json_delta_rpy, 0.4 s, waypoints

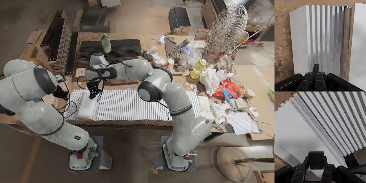R 365 300 248, -37 23 -90, -60 -80 4, 33. L 340 513 222, -9 -21 -97, -1 -98 21, 0. Camera -191 -33 1255, 51 -1 -86, 0 -100 2

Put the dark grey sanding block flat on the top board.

{"right": {"position": {"x": -11.5, "y": 35.4, "z": -11.6}, "rotation": {"roll": -0.5, "pitch": -0.5, "yaw": 0.6}, "grip": 0.00}, "left": {"position": {"x": 1.0, "y": 6.9, "z": -2.4}, "rotation": {"roll": -1.1, "pitch": -0.3, "yaw": 0.6}}}
